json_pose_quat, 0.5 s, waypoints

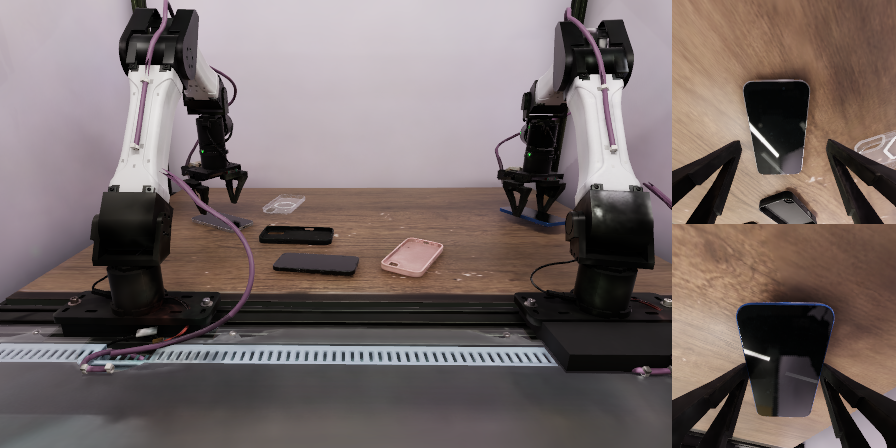R 420 -398 33, -6 3 -100, 38 -93 -5, 71. L 434 323 46, 6 0 -100, 84 -54 5, 87. Camera -477 36 303, 95 1 -32, 1 -100 0
{"right": {"position": [0.420, -0.398, 0.033], "rotation": [0.021, -0.981, -0.192, 0.025], "gripper": 0.071}, "left": {"position": [0.434, 0.323, 0.046], "rotation": [0.013, 0.878, 0.478, 0.028], "gripper": 0.087}}

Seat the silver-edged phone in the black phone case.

{"right": {"position": [0.378, -0.337, 0.074], "rotation": [0.014, -0.995, -0.102, 0.014], "gripper": 0.060}, "left": {"position": [0.429, 0.324, 0.017], "rotation": [0.007, 0.880, 0.475, 0.009], "gripper": 0.088}}
